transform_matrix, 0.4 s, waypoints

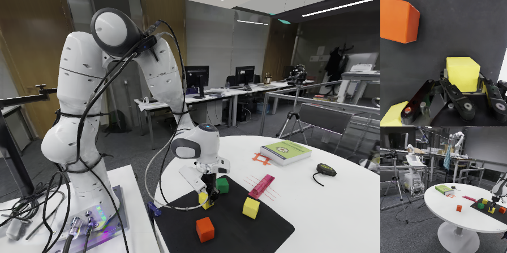R 408 -158 27, 0 1 -100, -7 100 1, 50. Camera 113 -578 575, 43 82 -37, 88 -48 -3
matrix: -0.998 -0.067 0.002 0.408 -0.067 0.998 0.005 -0.158 -0.003 0.005 -1.000 0.027; gripper: 0.050

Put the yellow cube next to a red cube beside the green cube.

matrix: -0.998 -0.067 0.001 0.410 -0.067 0.998 -0.003 -0.161 -0.001 -0.003 -1.000 0.022; gripper: 0.087
